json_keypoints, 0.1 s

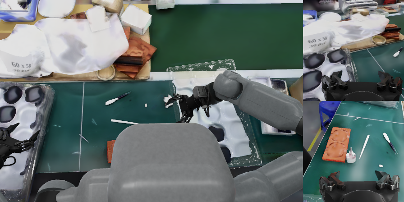R 346 -102 132, -10 60 -79, 98 22 3, 89. L 293 452 172, 76 -31 -56, -37 -93 2, 89. Camera 14 -11 1239, 34 -2 -94, -2 -100 1
{"right": {"points": [358.8, -174.3, 226.8, 292.9, -114.0, 129.8, 399.7, -90.4, 133.6]}, "left": {"points": [201.7, 489.6, 239.4, 273.1, 401.0, 172.8, 313.3, 502.7, 170.4]}}

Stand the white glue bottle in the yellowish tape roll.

{"right": {"points": [346.6, -142.3, 214.5, 272.8, -83.2, 122.5, 378.0, -53.2, 122.6]}}
